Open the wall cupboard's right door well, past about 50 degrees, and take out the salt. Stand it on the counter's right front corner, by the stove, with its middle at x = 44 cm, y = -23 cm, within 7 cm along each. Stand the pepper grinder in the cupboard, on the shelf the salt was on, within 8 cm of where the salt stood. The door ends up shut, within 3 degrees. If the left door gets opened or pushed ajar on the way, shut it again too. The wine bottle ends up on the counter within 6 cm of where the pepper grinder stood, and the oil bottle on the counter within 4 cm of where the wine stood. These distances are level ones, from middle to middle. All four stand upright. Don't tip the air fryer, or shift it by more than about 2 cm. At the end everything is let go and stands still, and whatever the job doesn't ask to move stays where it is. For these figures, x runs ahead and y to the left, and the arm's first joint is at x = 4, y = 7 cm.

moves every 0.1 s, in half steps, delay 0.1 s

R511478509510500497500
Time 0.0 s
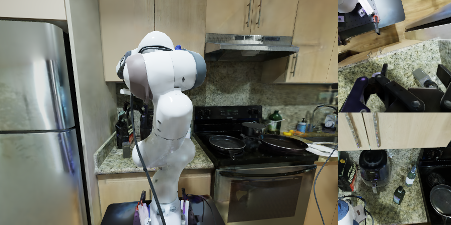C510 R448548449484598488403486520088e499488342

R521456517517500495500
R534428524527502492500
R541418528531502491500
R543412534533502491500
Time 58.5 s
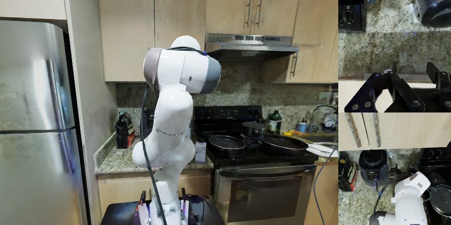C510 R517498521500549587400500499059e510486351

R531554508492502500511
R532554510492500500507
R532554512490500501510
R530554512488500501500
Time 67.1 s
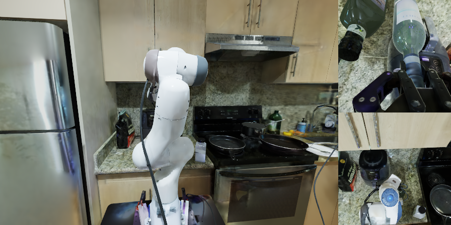C510 R491558516490586550402499481030e507482367

R474500437
R469500440
R459500449500498500490
R453500453
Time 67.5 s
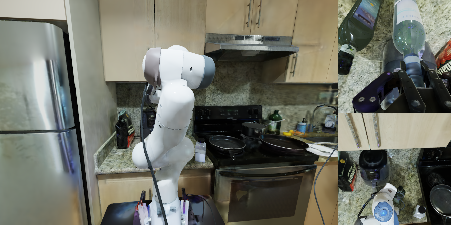C510 R484558503490586550402499481030e509484356

R446498463502496499490
R439498469501494498490
R438500478500494500490
R435500483500494500490e505500503
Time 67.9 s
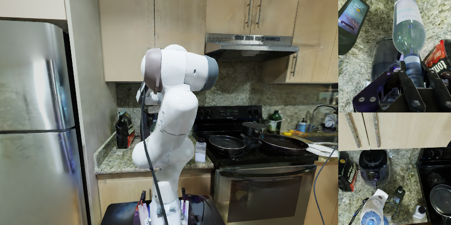C510 R471558496488586550403500477030e509486351

R433498490500494500490
R432498494500494500490
R434498502500494500490
R433498505500494500490
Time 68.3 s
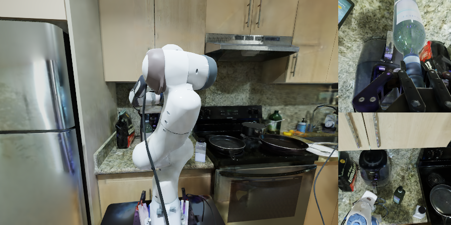C510 R457558495486586549404500472030e509485353

R431500505500492500490
R429500508500492500490
R432500509501494502490
R432502509501494502490
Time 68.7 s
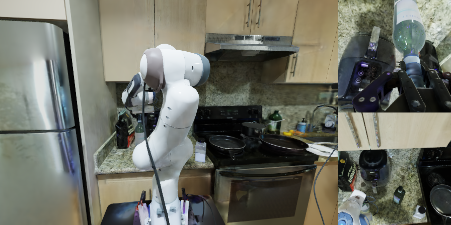C510 R443558496483586548406500467030e505483359

R431506505500492500490
R431508507500492500490
R434510508500494500490
R442512508500494500490
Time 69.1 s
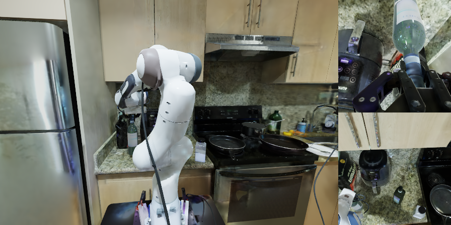C510 R429559496481586547407500462030e501481366

R460510505
R473510506502498501490
R478514504
R476518503500498500490
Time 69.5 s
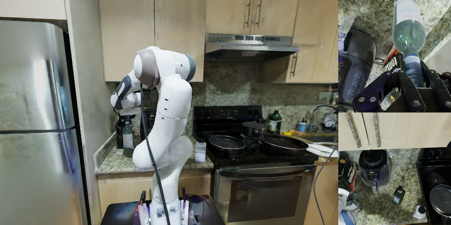C510 R422562497479586547408500460030e498481370

R480514504
R487504506500498500490
R492506502
R494514502
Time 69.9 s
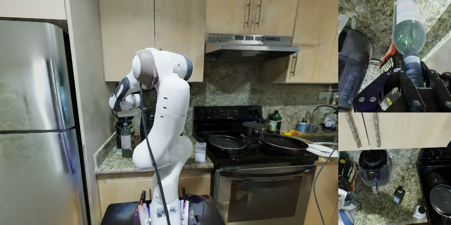C510 R419564497479586546409500459030e497480373

R494516502
R494514502
R494510502
R496506501
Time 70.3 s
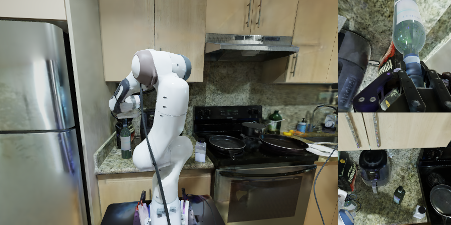C510 R418567497479586546409500459030e496480374

R499504502
R501504502
R501504502
R500504500
R500504500
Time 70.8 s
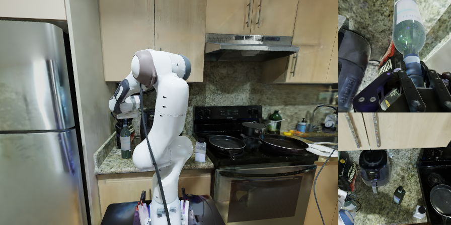C510 R418567497479586547409500459030e496480374

R500504500
R500504500
R500504500500498500527
R499504498500498500527
R501504498500500500527
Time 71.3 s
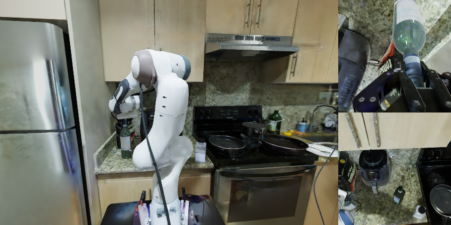C510 R417567497479586546409500458037e496480374

R502498499500500500519
R509476487500500500510
R516456475
R532436458
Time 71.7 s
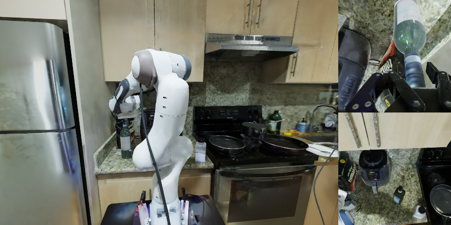C510 R419563496479586547409500459056e498481370

R543432453
R551446459
R552462464
R555480474500500500507
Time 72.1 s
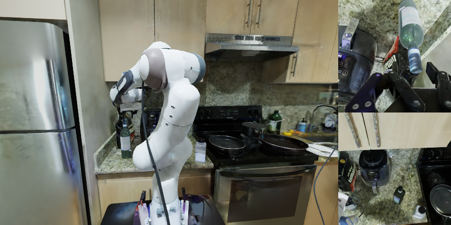C510 R429551487479586547409500459056e507484357

R560482477500500500507
R563488480500502500511
R567490485500504500505
R568494489500508500509
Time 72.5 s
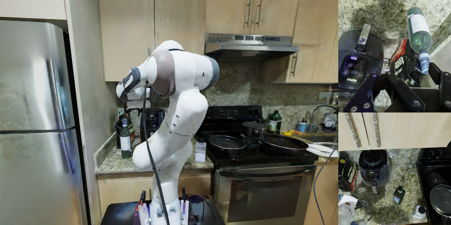C510 R442547484480586547408500461069e512488348

R569494493500510500505
R568494497502514499507
R568494499502516501500
R569496501504516501500
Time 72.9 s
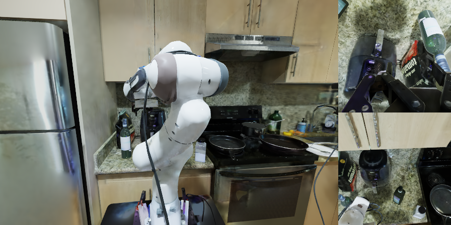C510 R457546484484585550404500470075e514491341

R569496501504516499500
R568498506504520499500
R566496506502520499500
R567496508504520499500
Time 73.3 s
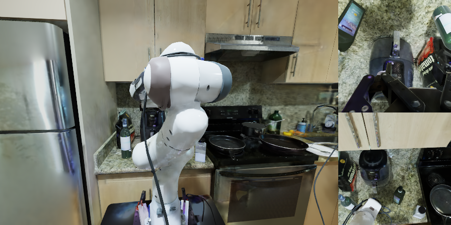C510 R472545485491584554401500484075e512494335

R567496508504522501500
R567498510504524499500
R567498510504522499500
R566498512504524499500
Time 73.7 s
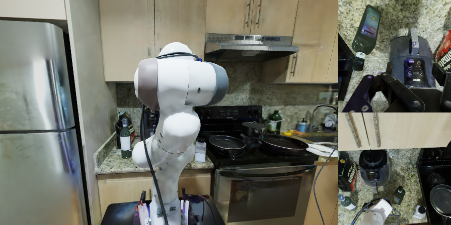C510 R486544487500582557400500501075e507495332

R566500514506524498500
R565504517506524498500
R561506518506524498500
R537504512503516497500
